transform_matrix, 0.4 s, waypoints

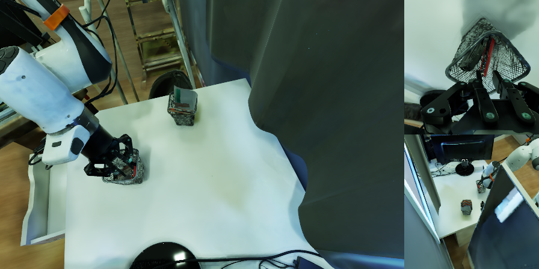R 545 221 105, 37 5 -93, -9 100 2, 25. Camera 801 272 628, -32 31 -89, 69 73 1
matrix: -0.925 -0.086 0.369 0.545 -0.073 0.996 0.048 0.221 -0.372 0.018 -0.928 0.105; gripper: 0.025

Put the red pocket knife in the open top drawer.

matrix: -0.926 -0.085 0.369 0.550 -0.074 0.996 0.046 0.220 -0.371 0.015 -0.928 0.072; gripper: 0.024
